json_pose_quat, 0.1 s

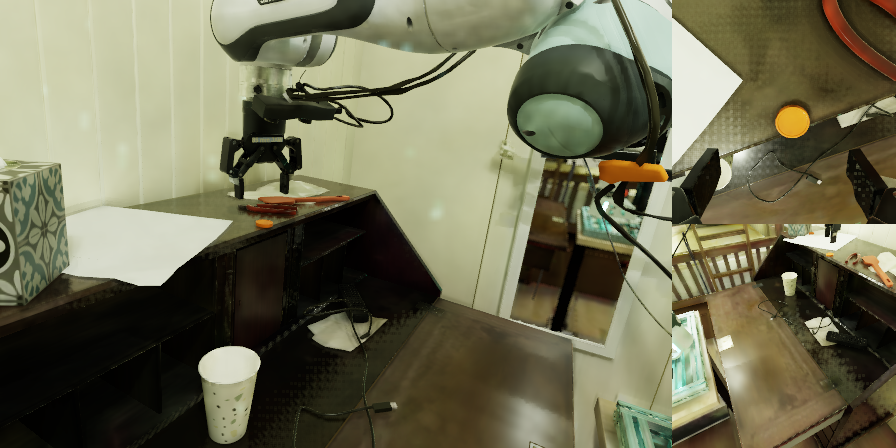R 723 -33 316, -1 -3 -100, -38 -92 3, 88. Camera 282 568 495, 41 -86 -28, -88 -46 10
{"arm": {"position": [0.723, -0.033, 0.316], "rotation": [0.016, 0.980, -0.196, -0.001], "gripper": 0.088}}

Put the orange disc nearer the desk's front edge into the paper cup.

{"arm": {"position": [0.722, -0.035, 0.308], "rotation": [0.011, 0.981, -0.192, -0.001], "gripper": 0.063}}
